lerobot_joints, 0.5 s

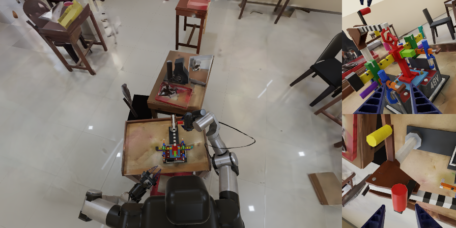R joints -72 -28 13 -79 -50 94 32, 559 -62 322, 43 31 -85, -89 -1 -45, 38. L joints -29 68 -98 -109 -110 65 -36, 285 119 169, 70 -71 5, -65 -66 -38, 32. Camera 51 19 1338, 50 -1 -87, -4 -100 -2
{"right_j1.pos": -71.7, "right_j2.pos": -28.4, "right_j3.pos": 13.1, "right_j4.pos": -78.7, "right_j5.pos": -50.2, "right_j6.pos": 94.1, "right_j7.pos": 31.6, "right_grip.pos": 37, "left_j1.pos": -29.2, "left_j2.pos": 68.4, "left_j3.pos": -98.0, "left_j4.pos": -108.7, "left_j5.pos": -110.1, "left_j6.pos": 64.8, "left_j7.pos": -36.2, "left_grip.pos": 31}

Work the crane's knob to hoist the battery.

{"right_j1.pos": -71.7, "right_j2.pos": -28.1, "right_j3.pos": 15.4, "right_j4.pos": -75.9, "right_j5.pos": -50.3, "right_j6.pos": 90.9, "right_j7.pos": 30.9, "right_grip.pos": 37, "left_j1.pos": -29.2, "left_j2.pos": 68.4, "left_j3.pos": -98.0, "left_j4.pos": -108.7, "left_j5.pos": -110.1, "left_j6.pos": 64.8, "left_j7.pos": -36.2, "left_grip.pos": 32}
